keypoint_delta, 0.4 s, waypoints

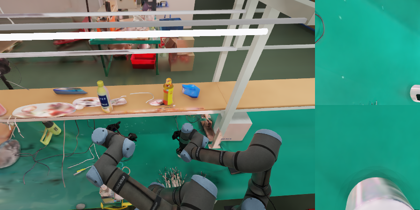R 196 1214 709, -2 100 0, 73 1 69, 60. L -168 889 570, 30 86 41, 80 -46 39, 87. Camera 1286, 0 70 72, 100 0 0

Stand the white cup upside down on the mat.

R496531503531501527474499474 L500500500503498502496502498
